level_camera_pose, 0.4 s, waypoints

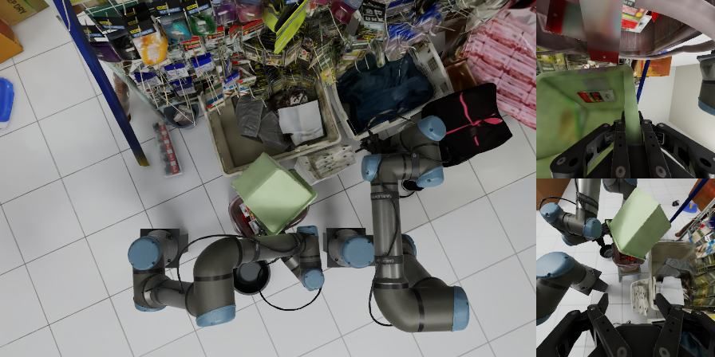R 326 1402 180, -48 85 -22, -39 2 92, 88. L -28 1562 -16, -67 -2 74, -74 3 -67, 23. Camera 2106, 0 100 9, 100 0 0
R582851295452585478461502592088 L493890246433498574426503433023

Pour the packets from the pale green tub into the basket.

L495891247437492577422500437000
